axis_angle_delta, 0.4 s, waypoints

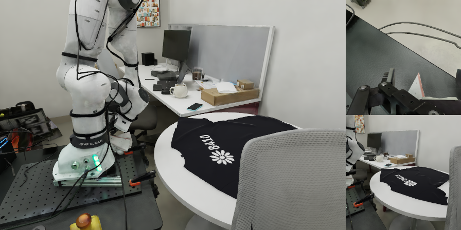R 31 249 41, -58 40 -71, 74 63 -24, 88. Camera 79 -732 576, 28 86 -41, 95 -31 0

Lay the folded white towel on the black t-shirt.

position: -0.2 -0.4 -0.5; rotation: 0.24 -0.55 0.80 1.9
